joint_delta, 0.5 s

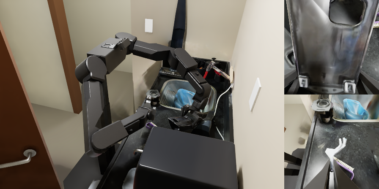R joints -40 46 72 -114 -51 29 31, 372 -31 138, -7 81 -58, 100 6 -3, 6. L joints 80 -6 -107 44 14 -70 22, 606 12 102, -29 -41 -87, -81 58 0, 92. Torso joints 0. Base. Camera 687 -984 959, -29 77 -56, 94 35 0

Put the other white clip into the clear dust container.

R571589450496538462340496 L500500500500500500500490 B500500500
